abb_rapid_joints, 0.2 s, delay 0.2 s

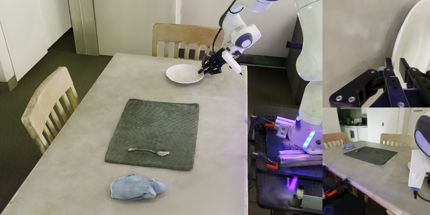R joints -53 42 -3 -110 82 133 -53, 457 -451 25, 71 20 -67, 65 19 74, 18. Camera 349 1113 892, 16 -80 -57, -98 -21 1
MoveAbsJ [-53.4,41.9,-3.0,-109.8,82.4,132.7,-52.7], vmax, fine, tool0;
g_MoveTo 18.2;

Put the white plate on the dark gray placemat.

MoveAbsJ [-53.5,41.3,-3.2,-110.3,82.1,132.1,-52.2], vmax, fine, tool0;
g_MoveTo 0.0;
